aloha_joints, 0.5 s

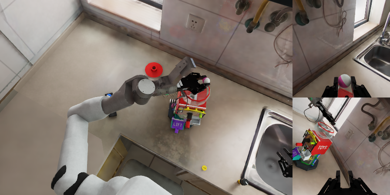R joints 125 105 -123 -97 59 -29 58, 411 -339 326, 56 83 -8, 71 -42 56, 16. L joints -54 35 40 -112 -73 49 15, 535 1 343, 68 -69 -26, -71 -70 1, 27. Camera 99 26 1024, 36 19 -91, 47 -88 0
[-0.945, 0.612, 0.691, -1.955, -1.278, 0.860, 0.258, 0.38, 2.179, 1.831, -2.142, -1.688, 1.023, -0.499, 1.007, 0.23]

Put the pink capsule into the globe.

[-0.874, 0.627, 0.737, -1.965, -1.207, 0.777, 0.240, 0.00, 2.179, 1.831, -2.142, -1.688, 1.023, -0.499, 1.007, 0.23]
